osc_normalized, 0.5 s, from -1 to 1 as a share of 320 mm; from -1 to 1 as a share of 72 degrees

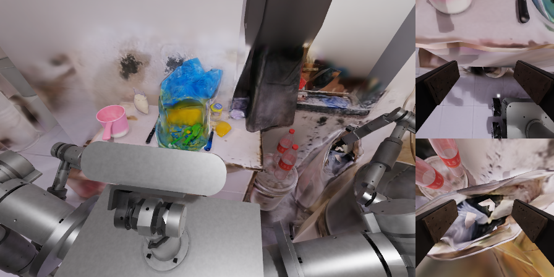R 657 -697 259, 39 3 -92, 54 -82 20, 78. L 368 446 280, 57 0 -82, 3 -100 2, 78. Camera -116 -74 982, 68 10 -72, 14 -99 0

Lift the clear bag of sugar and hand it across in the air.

[-0.050, 0.161, 0.097, -0.016, -0.018, 0.174, -1.00, 0.000, 0.000, 0.000, 0.000, 0.000, 0.000, -1.00]
